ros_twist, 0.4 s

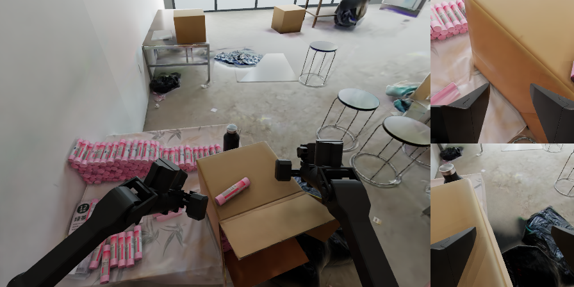R 356 -292 296, 80 -2 -60, -3 -100 -1, 86. L 260 57 264, 50 -45 -74, -44 -87 22, 44. Camera -61 -25 819, 71 1 -71, 0 -100 -1

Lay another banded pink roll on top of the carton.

right_twist: {linear: {x: 0.000, y: 0.000, z: 0.000}, angular: {x: 0.00, y: 0.00, z: 0.00}}
right_gripper: {position: 0.086}
left_twist: {linear: {x: -0.012, y: 0.182, z: -0.174}, angular: {x: 0.20, y: 0.09, z: 0.63}}
left_gripper: {position: 0.044}
